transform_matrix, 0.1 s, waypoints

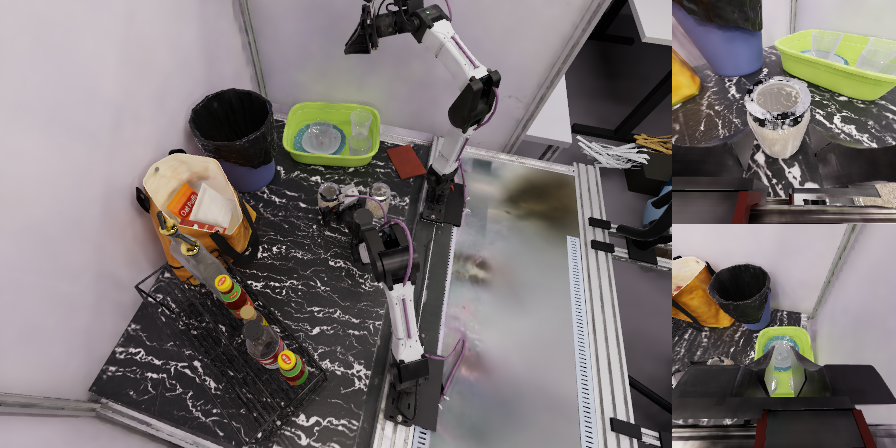R 378 -472 404, 95 18 -26, 18 -98 -1, 23. L 337 -159 49, 75 -66 -3, -66 -75 0, 85. Camera 142 451 972, 15 -49 -86, -96 -28 0
right matrix: 0.262 0.180 0.948 0.378 0.040 -0.984 0.175 -0.472 0.964 -0.008 -0.265 0.404; gripper: 0.023
left matrix: 0.026 -0.658 0.753 0.337 -0.019 -0.753 -0.657 -0.159 0.999 0.003 -0.032 0.049; gripper: 0.085

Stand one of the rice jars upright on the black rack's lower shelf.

right matrix: 0.266 0.174 0.948 0.378 0.031 -0.985 0.173 -0.471 0.963 -0.017 -0.267 0.405; gripper: 0.024
left matrix: 0.043 -0.661 0.749 0.347 -0.040 -0.750 -0.660 -0.160 0.998 -0.002 -0.058 0.027; gripper: 0.086
